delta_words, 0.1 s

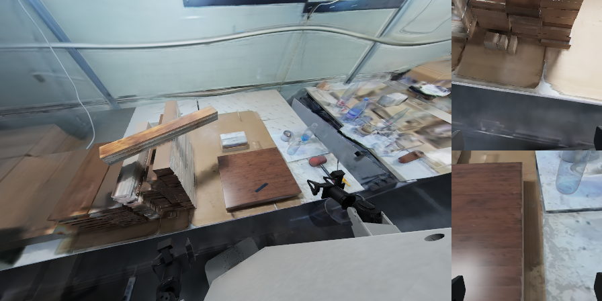R 469 606 285, -15 51 85, 98 0 18, 89. L -200 644 13, -24 71 66, 94 0 34, 89. Base. Head -25 52. Camera 824, 0 78 62, 100 0 0

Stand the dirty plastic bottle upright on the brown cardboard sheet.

R right 0 tipaway 0 L tipaway 0 B508507503 E500500
